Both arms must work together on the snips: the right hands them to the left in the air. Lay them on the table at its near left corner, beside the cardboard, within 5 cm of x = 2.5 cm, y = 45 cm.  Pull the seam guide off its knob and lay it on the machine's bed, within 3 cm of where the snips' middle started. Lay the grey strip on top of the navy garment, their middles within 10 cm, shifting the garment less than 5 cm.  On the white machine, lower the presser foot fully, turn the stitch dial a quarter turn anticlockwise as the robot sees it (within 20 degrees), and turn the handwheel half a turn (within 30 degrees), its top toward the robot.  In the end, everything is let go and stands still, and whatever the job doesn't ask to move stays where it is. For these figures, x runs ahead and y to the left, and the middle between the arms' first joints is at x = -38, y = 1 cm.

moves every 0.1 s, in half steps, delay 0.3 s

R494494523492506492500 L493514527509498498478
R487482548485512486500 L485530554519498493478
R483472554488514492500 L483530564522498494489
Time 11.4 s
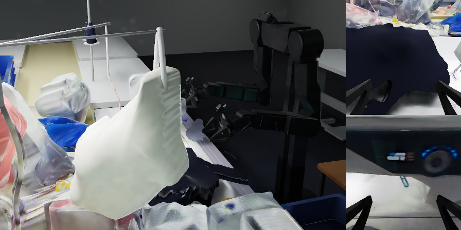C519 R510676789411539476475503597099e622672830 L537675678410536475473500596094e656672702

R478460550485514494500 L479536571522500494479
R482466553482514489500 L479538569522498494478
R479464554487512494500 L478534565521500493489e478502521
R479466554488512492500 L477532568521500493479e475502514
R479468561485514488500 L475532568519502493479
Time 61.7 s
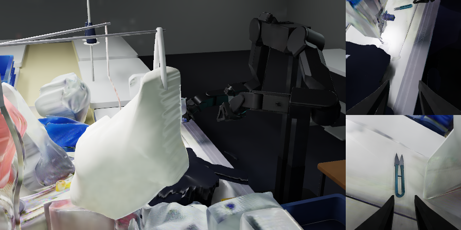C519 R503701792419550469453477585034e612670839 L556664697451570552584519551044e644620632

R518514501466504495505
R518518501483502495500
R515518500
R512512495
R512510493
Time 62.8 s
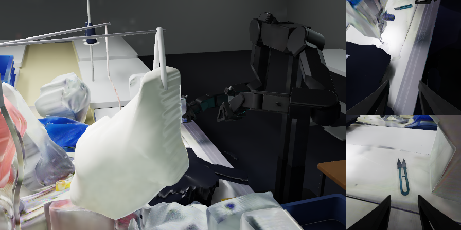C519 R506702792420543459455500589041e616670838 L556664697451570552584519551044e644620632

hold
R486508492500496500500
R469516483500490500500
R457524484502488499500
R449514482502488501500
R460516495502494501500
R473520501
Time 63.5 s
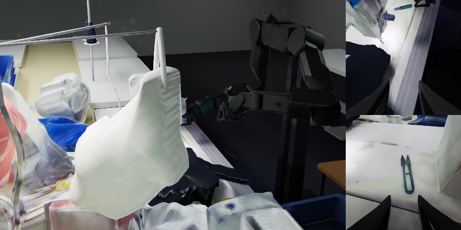C519 R503706788422544454450501586041e613670838 L556664697451570552584519551044e644620632

R481520501
R482514499
R484506500504498499460
R491506502502498499460
R498506501502498499475
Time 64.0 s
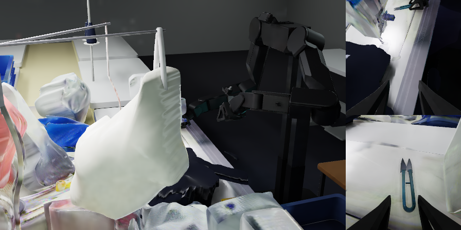C519 R497709787423543453448501585033e604669837 L556664697451570552584519551044e644620632

R497506503502500499484
R497506503502500499484
R499506502502498499484
R499504502
R497504503
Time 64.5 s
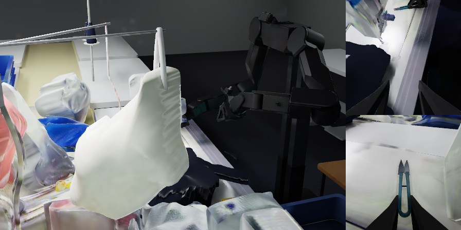C519 R496709786423543452447500585017e603669837 L556664697451570552584519551044e644620632

R499504504
R501506502
R514482504
R526460505500498500490
R548444498498488508490
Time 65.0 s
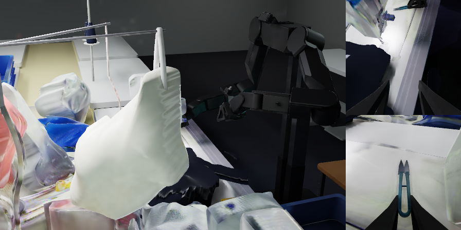C519 R496709786424544452446500584017e604668838 L556664697451570552584519551044e644620632

R558436493499478512490
R550432491500476515490
R545430479500472516490
R553434465500468516490
R537446471498476514490
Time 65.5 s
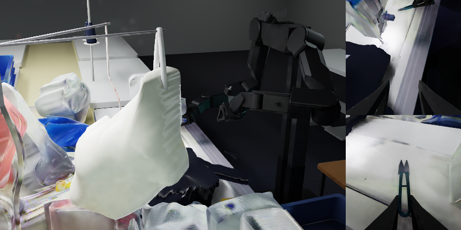C519 R508703786431545443435497576017e609667844 L556664697451570552584519551044e644621632

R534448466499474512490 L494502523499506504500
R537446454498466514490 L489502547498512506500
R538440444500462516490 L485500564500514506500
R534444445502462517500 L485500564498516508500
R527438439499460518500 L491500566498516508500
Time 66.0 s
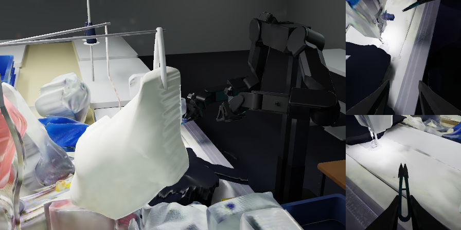C519 R519695779444542428419491558000e610664851 L554664700452569553585521549044e642623634

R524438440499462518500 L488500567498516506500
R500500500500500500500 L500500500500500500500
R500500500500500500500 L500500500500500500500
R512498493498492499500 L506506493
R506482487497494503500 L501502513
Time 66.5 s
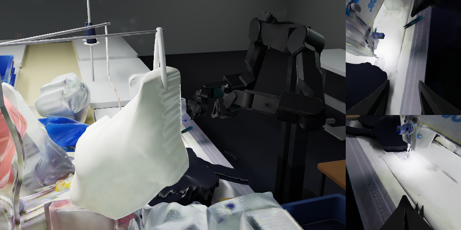C519 R525690769461541418408483536000e603661855 L551665711453568557588526540044e634629638

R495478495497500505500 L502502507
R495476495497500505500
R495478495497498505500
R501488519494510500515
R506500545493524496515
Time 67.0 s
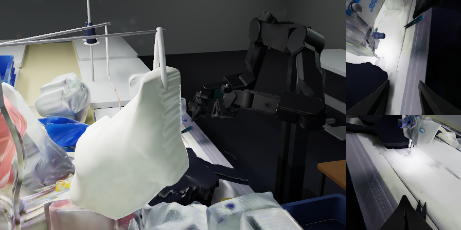C519 R527692769463542417407485534000e605661856 L551665711453568556588526540044e634629638

R521516562494528492526
R532528558495526488516
R516508531495516495508
R508502525495514497513
R506504524493516496512
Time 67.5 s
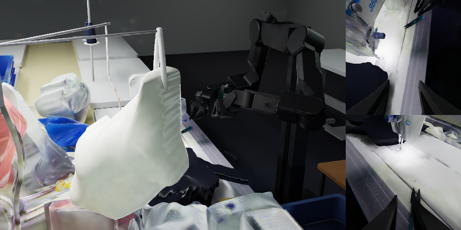C519 R528695779451542424414490550028e612661858 L551665711453568556588526540044e634629638

R511508528493516494506
R517510515493510494500
R508508508495508497500
R502508509494510498500
R504510509495510497500
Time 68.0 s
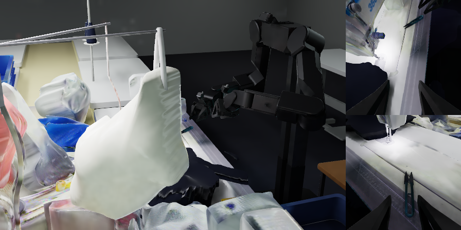C519 R530698787444543429420495560040e620661859 L551665711454568556588526540044e634629638

R510516509497508495500
R508514508495508497500
R506514508495508497500
R506516508497508495500
R507512506497506497500
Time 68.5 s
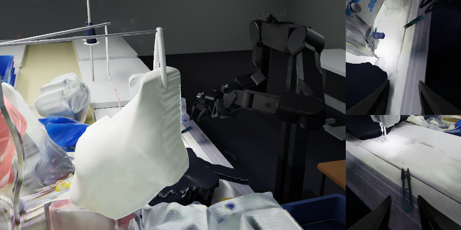C519 R529699789440541431423496564040e623661858 L551665711454568556588526540044e634629638

R508506502
R506504500
R504502499
R504502499
R504502499
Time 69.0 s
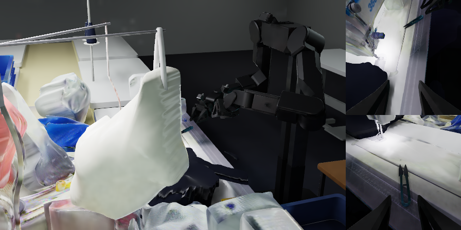C519 R529701790439542433425497566040e624661858 L551665711454568556588526540044e634629638

R504502499
hold
hold
hold
hold
hold
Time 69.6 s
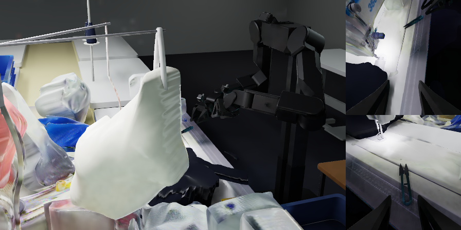C519 R530702790439541433426499567040e623662857 L551665711454568556588526540044e634629638

R493514494501494498500
R487526488503490497500
R477532492505490495500
R479512492502492501500
R484512500504496501500
R490516499506494500500
R489516493504494499500
R485510494504494501500
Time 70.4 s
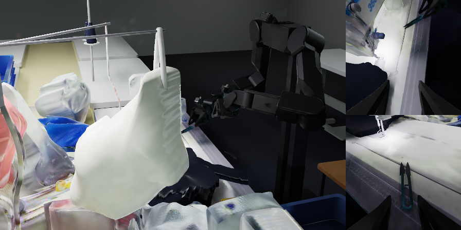C519 R528706788442542430423501564040e619662856 L551665711454568556588526540044e634629638

R488506497504496501500
R490508497
R489510495
R489512493
R493510496504498501460
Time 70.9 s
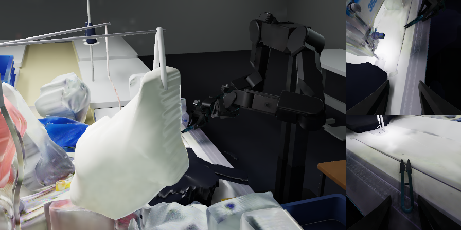C519 R527709787444543429422502562040e617663856 L551665711454568556588526540044e634629638

R497510497504498499460
R503510495504496499476
R503510495504496499484
R503510495504496499484
R505510495504496499484
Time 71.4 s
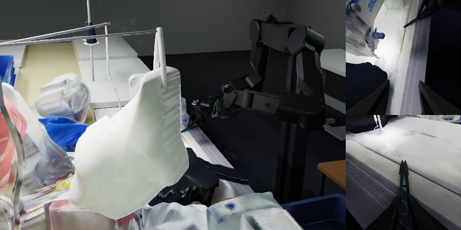C519 R524709787443542429422500563017e615663855 L551665711454568556588526540044e634629638

R504508499
R502508501
R502508501
R504508501
R504508501
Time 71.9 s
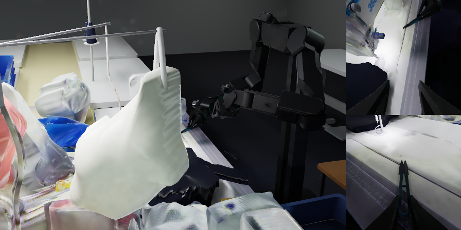C519 R524709786444543429422500562017e615663855 L551665711454568556588526540044e634629638

R504508501
R504508501
R504508501
R504508501
R504508501
R504508501
R504508501
R504508501
R504508501
R504508501
R504508501
R502508501
R502508501
R504508501
R504486499
R505462495
R509440473498486506490
R514428456496474514490
R502442471498482514490
R499444466500480516490 L493500525499506504500
R507440452499470518490 L486500550498512506500
R500448463500478516490 L489496549503510503500
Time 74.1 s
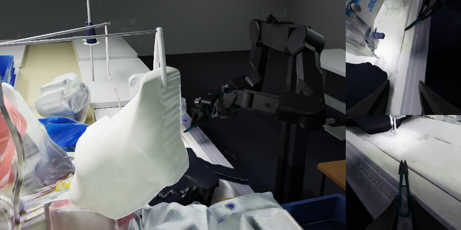C519 R529703780453545424415498552017e613662856 L551665711454568556588526540044e633630638

R497446466500478516490 L484494543500510506500
R510446455500468516490 L484502543496510507500
R501452465500478515490 L487498540501508504500
R497448464500480516490 L487498546501510502500
R513446454499470518490 L484502543497510505500
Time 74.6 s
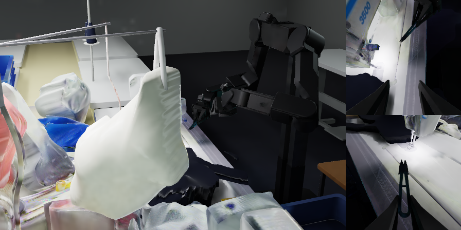C519 R533694769469541414405490529017e605661857 L549665723456567560590531530044e627634643

R506454462498476514490 L482498537498508506500
R497446464498478516490 L490500520
R510448455500470516490 L491506494
R506456464500478515490 L492506490
R501450467498480516490 L492504490
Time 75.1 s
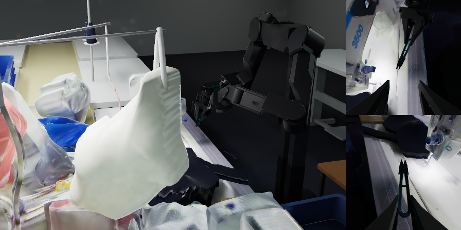C519 R536687759485540410402481508017e595659855 L548664732459565563591535524044e621637647

R511456466498476514490 L492504490
R510456461499476512490 L494502492
R497460474497488512490 L498502493
R499468479497490510490
R508472477498488508490
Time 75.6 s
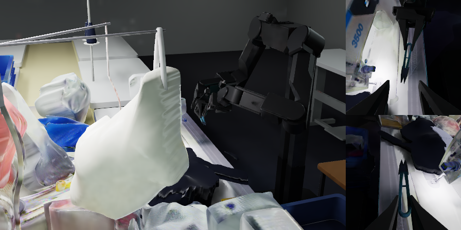C519 R539681751498541409404474490017e587657853 L547665732458566563591534524044e620637647

R507468473495488509490
R500466477495490509490
R505470481496490507490
R503472480496490507490
R503472480496490507490
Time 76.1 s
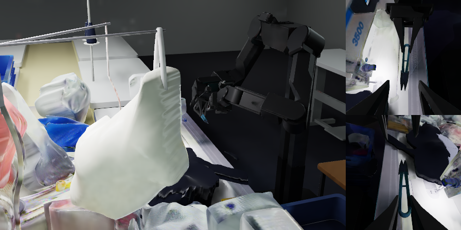C519 R540678748505541409406470482017e581656851 L547665731458566562591534524044e621637647

R503472482496492507490
R501478488497496505490
R501482490
R500482492
R500482492
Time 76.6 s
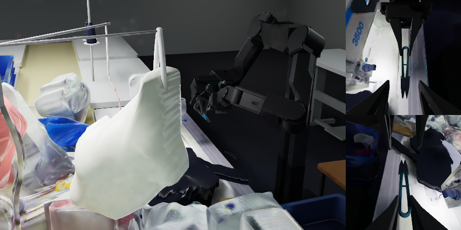C519 R540676745508541409408468477017e579655849 L547665731458566562591534524044e621637647

R500482494
R500482494
R500484494
R499490498
R500494500
hold
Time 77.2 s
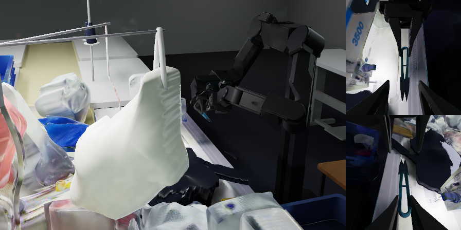C519 R541674744509541409409467477017e578655849 L547665731458566562591534524044e621637647

hold
hold
hold
L491514512
L482526520502498501500
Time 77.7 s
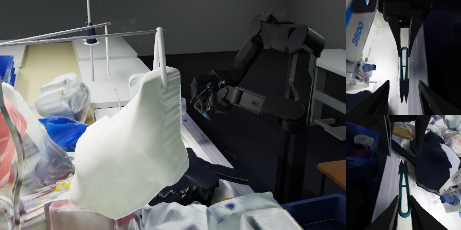C519 R541673744509540409409466476017e578655849 L547665731458566562591534524044e620637647

L487524524
L495520528
L494524523
L494524523
L498520524
L501516519
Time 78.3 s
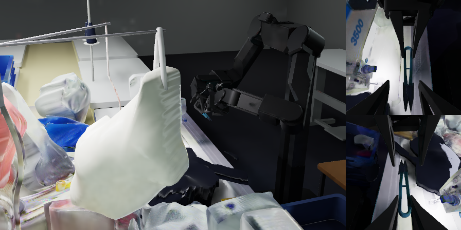C519 R541673744509540409409466476017e578655849 L543669733457566561590536525044e618639649

L501516519
L501516521
L500516523
L501514521
L502510517502500499460
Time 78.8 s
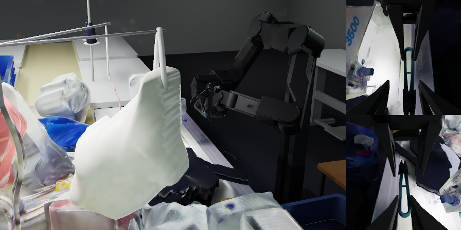C519 R541673744509540409409466476017e578655849 L542672735457566561590535525044e617641652

L505506514502500499460
L505504512502500499471
L500500508500500500488
L502500509500500500489
L502500509502500501489
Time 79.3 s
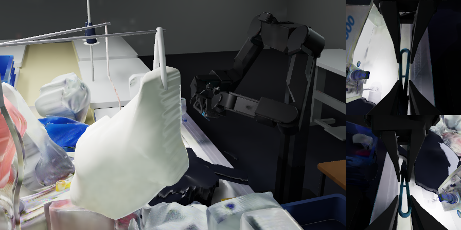C519 R540673744508540409409466477017e578655849 L541674736457566562590534526012e616642653

L502498509502500501489
L502500507
L502498507
L500498506
L501500504
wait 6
R501498496
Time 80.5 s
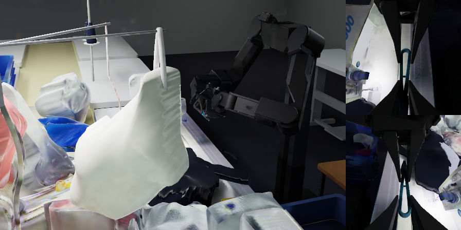C519 R540674745508541409409466477017e578655849 L542674737457566562590534526012e616643654

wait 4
R501500498500498500524
R501500498500498500524
R499500498502500501520
R486504513504504501500 L498500491
R486504515 L499500489
R488508513 L500500494
R491506512 L498500491
R491496535502504501500 L498500491
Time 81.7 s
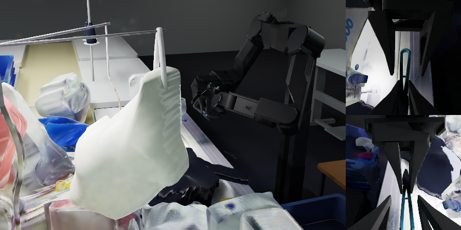C519 R542673742510539408409467476040e578655848 L542674739457565563590534526012e616643654

R488488559501506498500 L499500496
R486494550499514496500 L512494472
R495506519500520492500 L521488446502496499490
R509508496495520488500 L525484424501492498490
R511500491494512492500 L519486451
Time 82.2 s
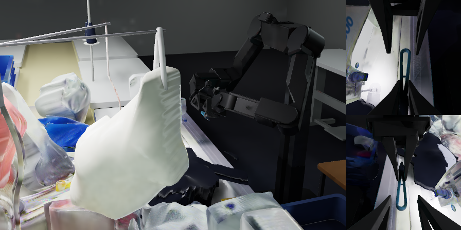C519 R537671752504541409408466481040e579654852 L542675737457566562590534526012e618642652

R505500491494514490500 L519488462505490495490
R497502489494522490500 L521490452510480492490
R506504487492522490500 L521496439506478493490
R510506486493520488500 L523500432506476491490
R501504488493524488500 L519494439508474492490
